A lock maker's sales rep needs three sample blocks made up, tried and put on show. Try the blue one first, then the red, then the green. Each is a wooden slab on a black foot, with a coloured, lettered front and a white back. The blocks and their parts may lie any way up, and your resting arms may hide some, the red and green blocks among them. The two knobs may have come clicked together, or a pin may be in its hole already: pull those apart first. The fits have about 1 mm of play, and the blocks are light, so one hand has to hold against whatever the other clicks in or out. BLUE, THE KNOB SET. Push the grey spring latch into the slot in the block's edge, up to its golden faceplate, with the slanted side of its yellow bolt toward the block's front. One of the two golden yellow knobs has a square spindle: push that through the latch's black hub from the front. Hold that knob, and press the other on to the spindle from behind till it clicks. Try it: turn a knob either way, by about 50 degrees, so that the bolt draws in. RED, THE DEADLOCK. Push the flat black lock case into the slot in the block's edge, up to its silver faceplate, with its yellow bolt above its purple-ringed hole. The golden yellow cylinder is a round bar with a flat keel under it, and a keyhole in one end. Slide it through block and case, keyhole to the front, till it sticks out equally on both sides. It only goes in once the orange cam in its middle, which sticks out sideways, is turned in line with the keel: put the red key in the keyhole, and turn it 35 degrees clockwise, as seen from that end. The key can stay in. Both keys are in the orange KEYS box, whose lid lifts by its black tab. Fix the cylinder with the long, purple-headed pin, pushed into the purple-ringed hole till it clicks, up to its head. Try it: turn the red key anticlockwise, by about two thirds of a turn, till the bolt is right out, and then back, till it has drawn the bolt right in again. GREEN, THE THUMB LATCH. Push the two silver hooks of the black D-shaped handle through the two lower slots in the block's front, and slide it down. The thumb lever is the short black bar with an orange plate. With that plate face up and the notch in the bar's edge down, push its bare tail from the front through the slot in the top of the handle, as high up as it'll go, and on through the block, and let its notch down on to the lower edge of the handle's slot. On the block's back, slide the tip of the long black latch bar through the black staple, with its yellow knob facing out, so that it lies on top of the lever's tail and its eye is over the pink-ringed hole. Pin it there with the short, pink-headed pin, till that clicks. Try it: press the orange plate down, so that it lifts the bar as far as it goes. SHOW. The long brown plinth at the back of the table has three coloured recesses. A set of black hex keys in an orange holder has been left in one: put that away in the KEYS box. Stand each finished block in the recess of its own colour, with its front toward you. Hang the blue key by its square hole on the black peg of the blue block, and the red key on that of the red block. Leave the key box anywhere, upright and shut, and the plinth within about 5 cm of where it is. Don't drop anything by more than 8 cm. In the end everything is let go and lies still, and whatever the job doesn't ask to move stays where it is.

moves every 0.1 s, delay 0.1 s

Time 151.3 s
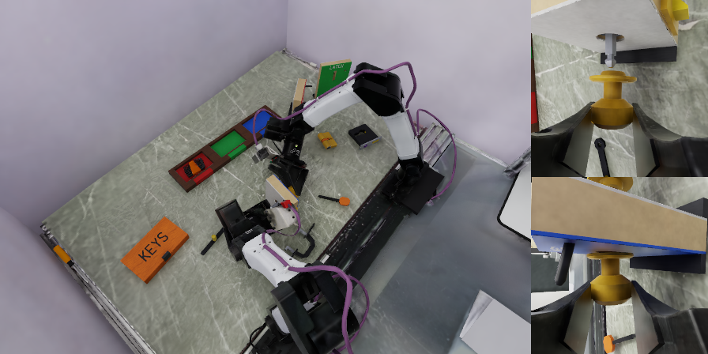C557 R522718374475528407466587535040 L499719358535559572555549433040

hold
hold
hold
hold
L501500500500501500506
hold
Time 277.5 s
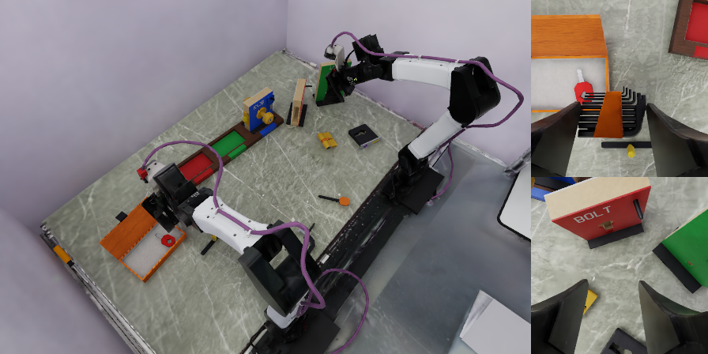C557 R552702463430564532547507588057 L437705354443571542559499581073

L482534473500501498490
L470533484503504503490
L464528496507507507490
L461527500508508510490
L465528499507508510490
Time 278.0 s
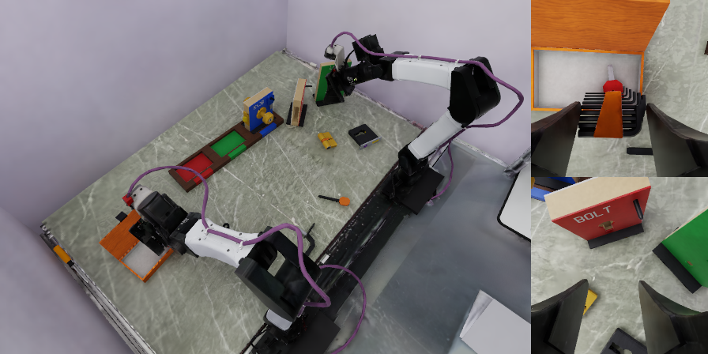C557 R552702463430564532547507588057 L428712342440568543555495583073

L469525498506508509490
L476519501504508508490
L480516501503507508490
L486517500502507506490
L489519498501506505490
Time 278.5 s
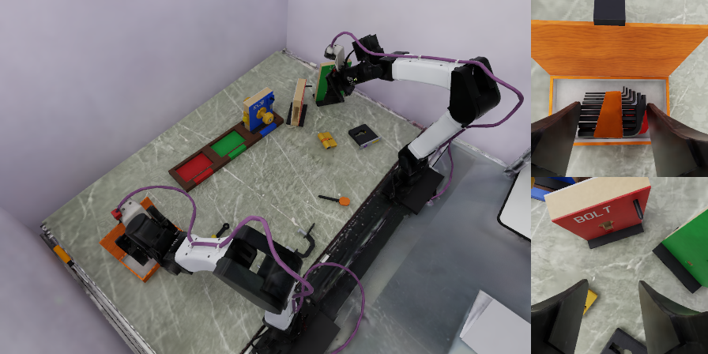C557 R552702463430564532547507588057 L418715340434556551559495581073

L491520497500505503490
L493521498499505502490
L495520500499505501490
L495521499499505501490
L496522498498504500490
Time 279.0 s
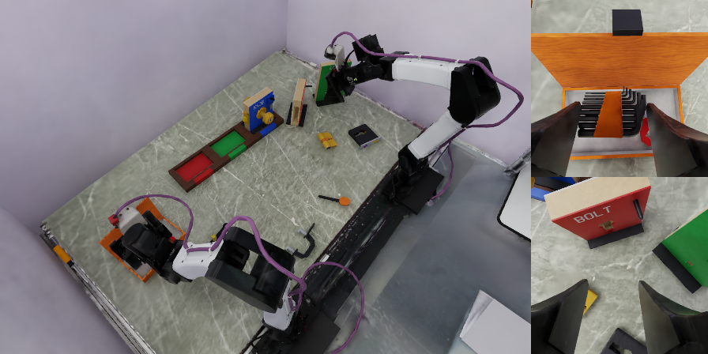C557 R552702463430564532547507588057 L413715338432549554561497579073

L497523497498504500490
L499522499498503499490
L501522500497503498490
L502521501497503497490
L503521502497503496490
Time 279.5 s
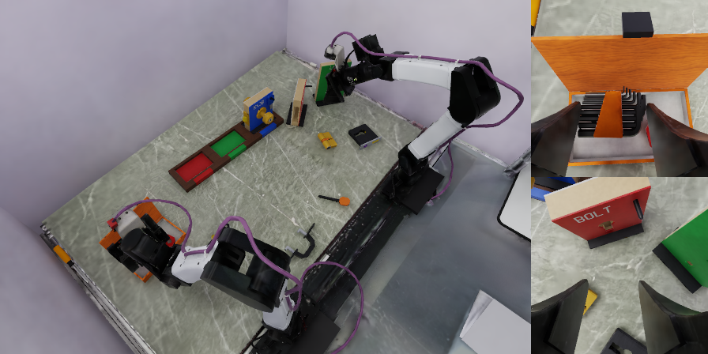C557 R552702463430564532547507588057 L412716337430545555561498579073

L503522502497503496490
L503522501497503496490
L503520501497502496490
L503512501498502498490
L501504501
